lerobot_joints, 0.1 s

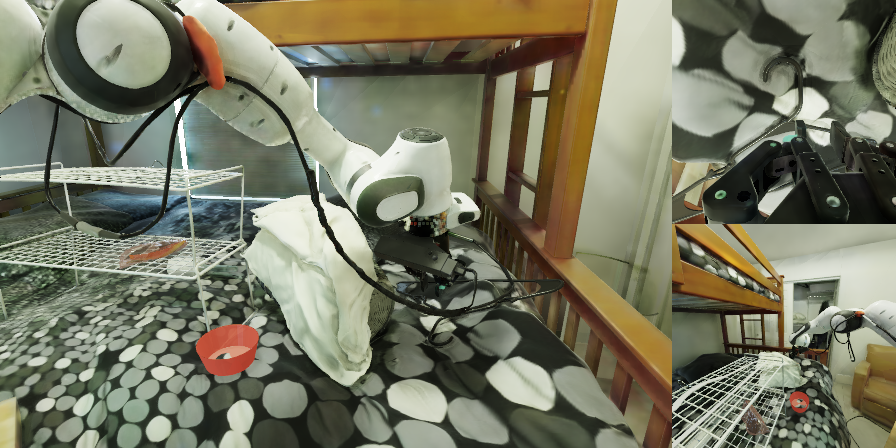R joints 3 50 -7 -79 25 147 -35, 815 -9 135, 34 14 -93, -27 96 5, 28. Camera 224 -469 501, 57 76 -30, 80 -60 -1
{"j1.pos": 3.3, "j2.pos": 49.9, "j3.pos": -6.9, "j4.pos": -78.8, "j5.pos": 25.5, "j6.pos": 147.0, "j7.pos": -35.1, "grip.pos": 32}

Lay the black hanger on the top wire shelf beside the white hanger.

{"j1.pos": 2.4, "j2.pos": 55.7, "j3.pos": -5.7, "j4.pos": -73.4, "j5.pos": 25.4, "j6.pos": 147.0, "j7.pos": -35.9, "grip.pos": 32}
